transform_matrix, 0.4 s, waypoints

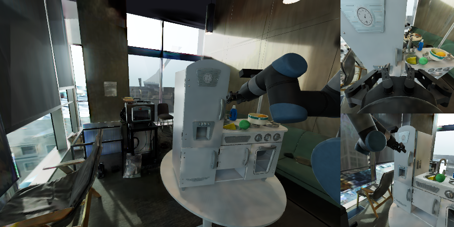R 500 -64 672, 83 -28 -49, -32 -95 0, 48. Camera 49 492 754, 88 -41 -23, -41 -91 3
matrix: 0.463 -0.320 0.826 0.500 -0.156 -0.947 -0.280 -0.064 0.872 0.001 -0.489 0.672; gripper: 0.048

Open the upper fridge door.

matrix: 0.410 -0.420 0.809 0.583 -0.189 -0.907 -0.375 -0.084 0.892 0.001 -0.452 0.608; gripper: 0.036
